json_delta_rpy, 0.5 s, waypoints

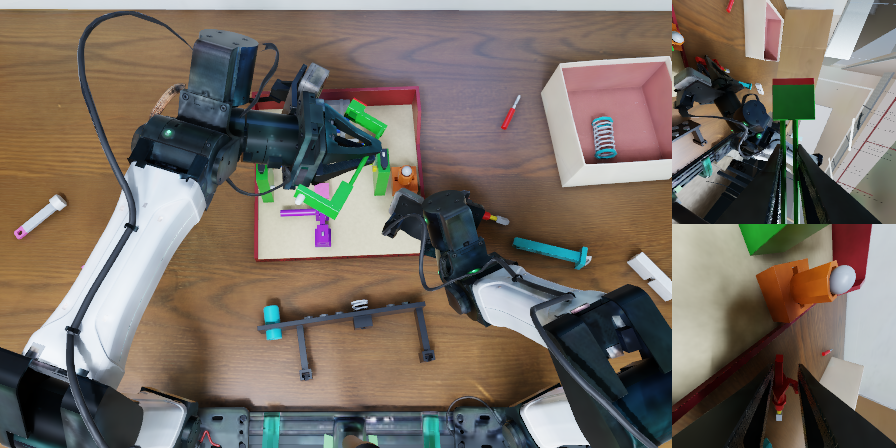R 350 -156 43, 75 -8 -65, 62 -26 74, 26. L 310 -13 320, 2 -95 -31, 19 -30 94, 16. Camera 24 27 900, 32 0 -95, 0 -100 0

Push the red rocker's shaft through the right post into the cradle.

{"right": {"position": {"x": 8.8, "y": -2.4, "z": -14.3}, "rotation": {"roll": 0.5, "pitch": 0.5, "yaw": -1.2}, "grip": 0.29}, "left": {"position": {"x": 0.0, "y": 0.0, "z": -0.3}, "rotation": {"roll": 0.0, "pitch": -0.1, "yaw": 0.0}, "grip": 0.00}}
